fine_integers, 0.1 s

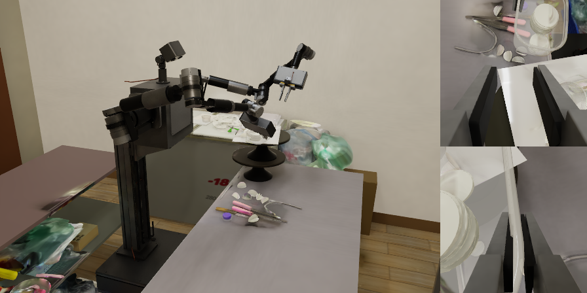R 495 88 334, 14 70 -70, 94 -31 -13, 4. L 539 264 488, -16 -57 -80, -99 7 14, 22. Camera 910 -1675 941, -32 88 -34, 94 34 0
49468,8822,33364,-20512,-13953,-7424,428,53907,26375,48818,17827,-18350,4267,2180

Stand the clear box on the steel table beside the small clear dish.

50636,3627,31594,-20347,-13887,-7078,37,53907,26375,48818,17827,-18350,4267,2236
